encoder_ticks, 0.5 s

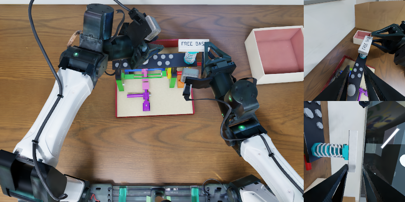R joints 20 66 34 31 4 -90, 378 -127 293, 96 27 -2, 1 4 100, 33. L joints -18 92 84 -27 42 26, 390 11 305, 39 -81 -44, -90 -43 0, 31. Camera 24 27 900, 32 0 -95, 0 -100 0
2280,2803,2439,2401,2094,1019,33,1842,3092,2999,1738,2524,2339,31

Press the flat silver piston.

2288,2725,2388,2364,2096,1027,34,1842,3092,2999,1738,2524,2339,31
